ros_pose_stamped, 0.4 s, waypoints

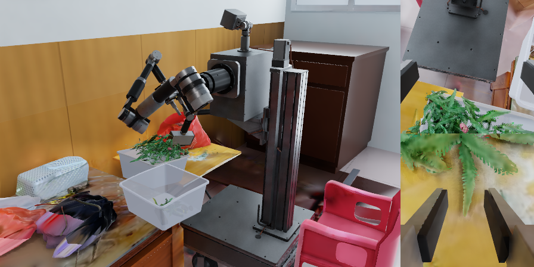R 538 -122 23, 45 -3 -89, -41 -90 -17, 24. L 284 107 391, -59 -11 -80, -21 98 2, 70. Camera -795 1445 896, 55 -76 -34, -81 -59 0
right_pose: {position: {x: 0.5381, y: -0.1223, z: 0.0226}, orientation: {x: -0.946, y: 0.224, z: -0.230, w: 0.037}}
right_gripper: {position: 0.0240}
left_pose: {position: {x: 0.2843, y: 0.1070, z: 0.3913}, orientation: {x: 0.105, y: -0.942, z: 0.026, w: 0.317}}
left_gripper: {position: 0.0698}

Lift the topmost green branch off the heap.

right_pose: {position: {x: 0.5478, y: -0.1271, z: 0.0082}, orientation: {x: -0.950, y: 0.212, z: -0.228, w: 0.029}}
left_pose: {position: {x: 0.2843, y: 0.1071, z: 0.3913}, orientation: {x: 0.105, y: -0.942, z: 0.026, w: 0.317}}
left_gripper: {position: 0.0704}
